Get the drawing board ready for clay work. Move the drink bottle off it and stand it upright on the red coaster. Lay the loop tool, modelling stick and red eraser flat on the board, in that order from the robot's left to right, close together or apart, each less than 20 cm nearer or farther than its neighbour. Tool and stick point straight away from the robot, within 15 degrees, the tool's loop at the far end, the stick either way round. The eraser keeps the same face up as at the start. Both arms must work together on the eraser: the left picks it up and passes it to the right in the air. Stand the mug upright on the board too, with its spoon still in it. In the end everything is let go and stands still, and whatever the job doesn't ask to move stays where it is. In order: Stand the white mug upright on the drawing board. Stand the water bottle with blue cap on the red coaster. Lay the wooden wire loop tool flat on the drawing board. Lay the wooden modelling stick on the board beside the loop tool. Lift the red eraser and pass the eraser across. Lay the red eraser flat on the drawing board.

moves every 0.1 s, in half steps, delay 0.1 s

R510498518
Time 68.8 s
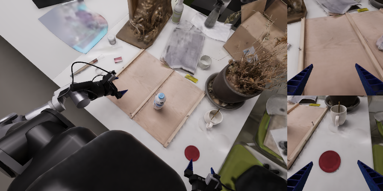C571 R574694223530557576592502462104e533612122 L468697335566559547560497420104e376635259

R518496534
R536490575497500502500
R550488606492502503500
R560478631491502501500
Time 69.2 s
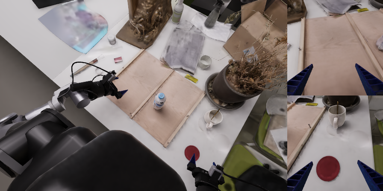C571 R582694235531561573592501460104e542620130 L468697335566559547560497420104e376635259

R560482631491502504500
R566482632485504506500
R568488628478506507500
R558488618480504506500
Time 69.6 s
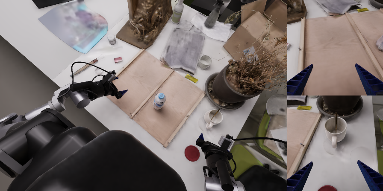C571 R595692261530571563590501456104e562632153 L468697335566559547560497420104e376635259

R550496599480506506500
R533504562486504505500
R518508536494502502500
R507512510
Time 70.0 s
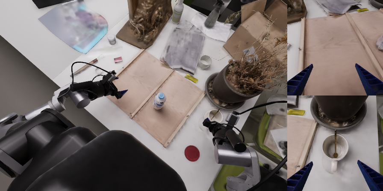C571 R602692275529578555589500453104e571634174 L468697335566559547560497420104e376635259

R501502504
hold
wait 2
R503508505
R505514511
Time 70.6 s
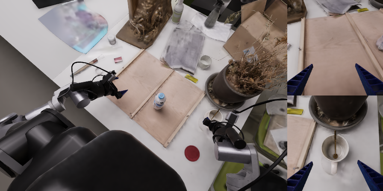C571 R602693276529579555589500454104e571635177 L468697335566559547560497420104e376635259

R512530521
R517542529
R519550531
R519548531
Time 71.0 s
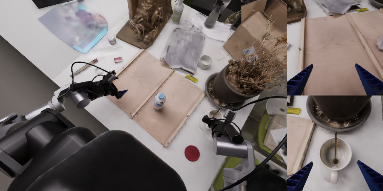C571 R605702282529578555589500454104e570638183 L468697335566559547560497420104e376635259

R515540526
R513532520
R508520512
R503510505
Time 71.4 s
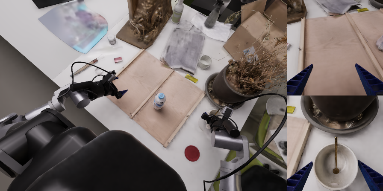C571 R607707285529579555588500453104e569639187 L468697335566559547560497420104e376635259

R502504503500500500460
R502502503500500500460
R501500502500500500460
R500500500500500500460
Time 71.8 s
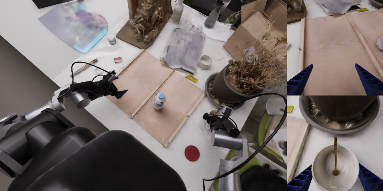C571 R608708286529579554588500453086e569639188 L468697335566559547560497420104e376635259

R500500500500500500460
R500500500500500500460
R500484500
R498470501
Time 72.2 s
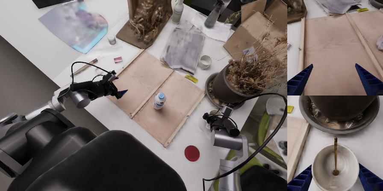C571 R607707285529579554588500453086e570638188 L468697335566559547560497420104e376635259

R492432513503498501490
R484402523
R461408549503494498490
R436432565503490498490
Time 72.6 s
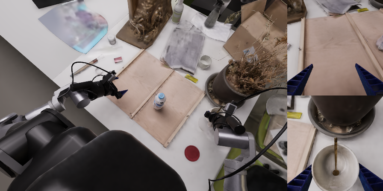C571 R603693289528579554589500455086e571637191 L468697335566559547560497420104e376635259

R416466576502488499490
R415486577502490499490
R412506577502490499490
R417514573502490499490
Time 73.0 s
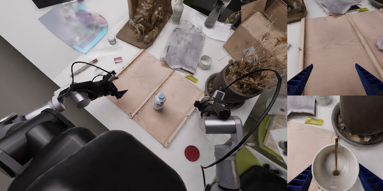C571 R583691306523579557593499463086e566638205 L468697335566559547560497420104e376635259

R419524572500490500490
R420528574500490500490
R432534561500492500490
R446536549502494499490
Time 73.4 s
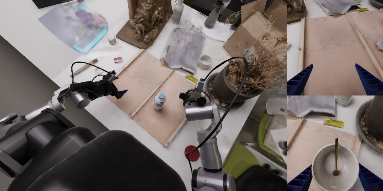C571 R568697319519579558595500469086e559640214 L468697335566559547560497420104e376635259

R473528528
R487520513
R502506506
hold
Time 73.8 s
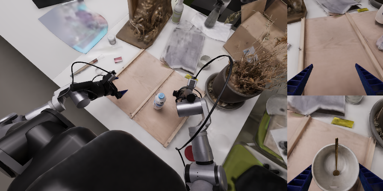C571 R565702322519579558595499470086e555641219 L468697335566559547560497420104e376635259

R501496504
R502496503
R501496504
R499496503
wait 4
R500508500
R500516500
R501526497
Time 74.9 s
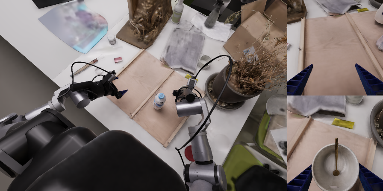C571 R565702323519578559595500470086e555641219 L468697335566559547560497420104e376635259

R501532494
R499524496
R499516496e507494500
R501510497498500501518e510492500
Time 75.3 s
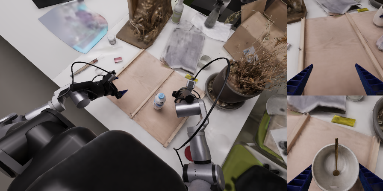C571 R564706323519578559595500469086e554641219 L468697335566559547560497420104e376635259

R505506497497500499518
R503504498500500500515
R501506494
R502508492
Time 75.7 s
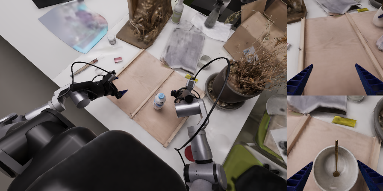C571 R565706323519578560595500470102e555641219 L468697335566559547560497420104e376635259

R502508492
R500506493
R499504496
hold
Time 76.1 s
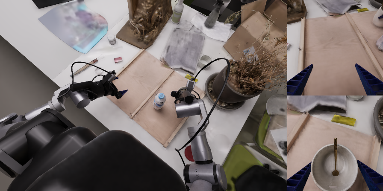C571 R565706322519578559595500470102e555641218 L468697335566559547560497420104e376635259

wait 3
R496488491
R493474483
R484448462508490497500
R475426445517482496500
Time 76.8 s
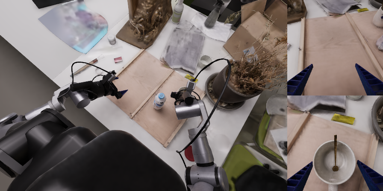C571 R563701318518577561596500472102e558642211 L468697335566559547560497420104e376635259

R457424430525474495500
R443426427533468495500
R431442424534466496500
R424452424535464498500
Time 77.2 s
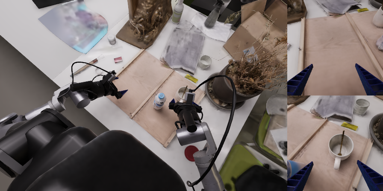C571 R551685301503559581600500496102e564642184 L468697335566559547560497420104e376635259

R412470424534466501500
R408484425531468503500
R412500439524474503500
R425508454518480502500
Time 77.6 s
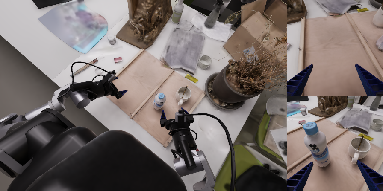C571 R535682289486542590599500516102e562641165 L468697335566559547560497420104e376635259

R452512482509488503500
R478512503
R494504509
R499500506
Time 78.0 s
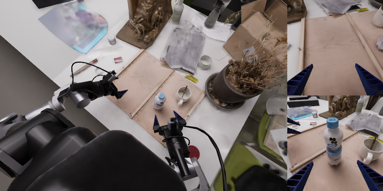C571 R528684287480538590598501521102e560641161 L468697335566559547560497420104e376635259

hold
hold
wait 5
R497504509
R495508521
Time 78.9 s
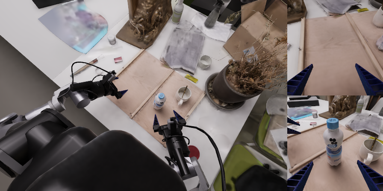C571 R528684288481538590598500521102e559643163 L468697335566559547560497420104e376635259

R489516541
R484524559
R483526567
R483528567
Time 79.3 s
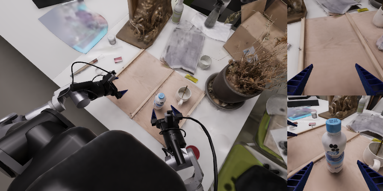C571 R525688299480538590598500521102e557647172 L468697335566559547560497420104e376635259

R487524555
R490520543
R496512527
R498506516
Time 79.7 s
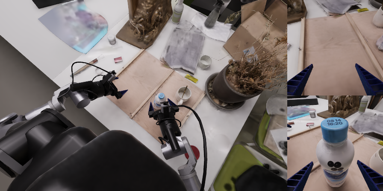C571 R523692308481538590598500521102e554651181 L468697335566559547560497420104e376635259

R500502507503500501460
R499498503503500501460
R499500498500500500460
R499500498500500500460
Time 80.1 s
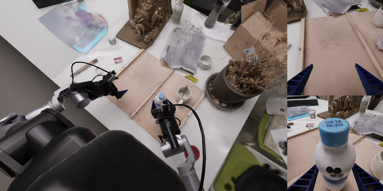C571 R523692309481537591598500521058e553651183 L468697335566559547560497420104e376635259

R499500498500500500460
R500500500500500500460
R500500500500500500460
R500500500500500500460
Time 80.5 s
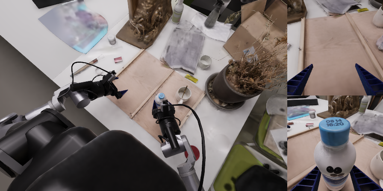C571 R523692309481537591598500521057e554651183 L468697335566559547560497420104e376635259

R500484500
R500470500
R501444502
R502428503
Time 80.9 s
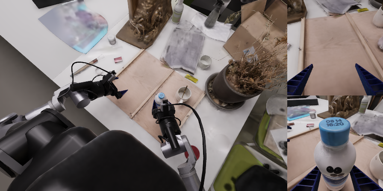C571 R523688309481539590598500521057e555650183 L468697335566559547560497420104e376635259

R501436504
R501454504
R501476502
R502488503
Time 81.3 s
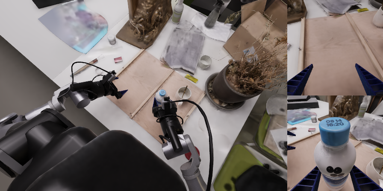C571 R522678309480538591598500521057e557649183 L468697335566559547560497420104e376635259

R503496501
R503496501
R503496501
R504498502
R501498502
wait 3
R510500486
R520500472
R539504440498504501490
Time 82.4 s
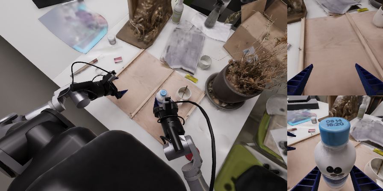C571 R525678306481537591598499521057e559647178 L468697335566559547560497420104e376635259

R552504416499506503490
R561508401498508501490
R564506398500508500490
R563506397500506500490
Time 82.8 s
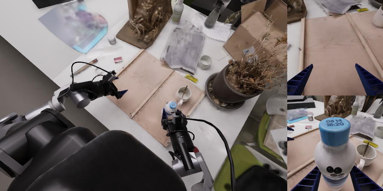C571 R539679285486537592599500516057e563635158 L468697335566559547560497420104e376635259

R564508396500506500490
R566510397498506501490
R567512396498508501490
R567514396497508499490
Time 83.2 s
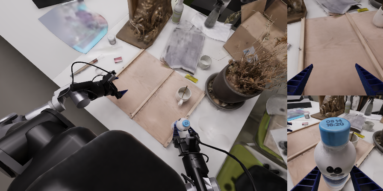C571 R551679267489536593599500512057e563622143 L468697335566559547560497420104e376635259

R568518393497508499490
R569518395497508499490
R569522392497508499490
R561524405497508499490
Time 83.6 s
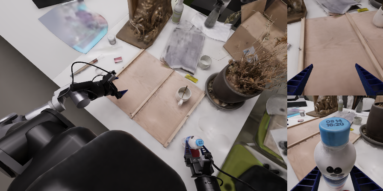C571 R564682246493536593600500507057e560608133 L468697335566559547560497420104e376635259

R553526418497506499490
R532522451
R518524476
R503514493
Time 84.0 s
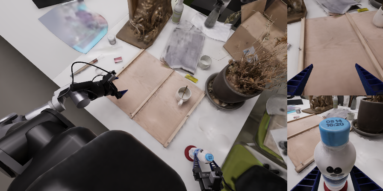C571 R572686235496537593600499505057e559604131 L468697335566559547560497420104e376635259

R501506497
hold
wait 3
R499510498
R499518498
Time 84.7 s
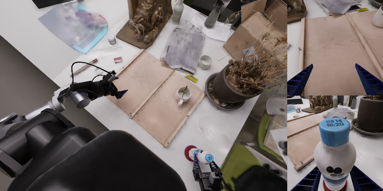C571 R572687235496537593600499505057e559605131 L468697335566559547560497420104e376635259

R500524500
R500524500
R500516500
R500510500
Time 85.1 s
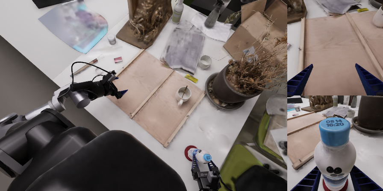C571 R572692235496537593600499505057e558608132 L468697335566559547560497420104e376635259

R500504500500502500540
R500502500500502500540
R499502498500500500540
R501502497500500500521
